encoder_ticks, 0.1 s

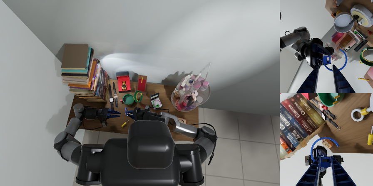R joints -26 -46 56 -127 -32 36 36, 273 84 174, 30 80 -52, -64 -23 -73, 20. L joints -17 49 -32 -62 146 89 -10, 265 152 169, -6 -100 -5, 72 -1 -70, 27. Camera 70 10 1239, 32 -1 -95, 1 -100 1
1756,1527,2688,608,1684,2459,2460,20,1853,2605,1678,1338,3712,3061,1938,27

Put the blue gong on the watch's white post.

1765,1561,2682,624,1682,2460,2480,7,1852,2604,1678,1339,3712,3061,1938,26
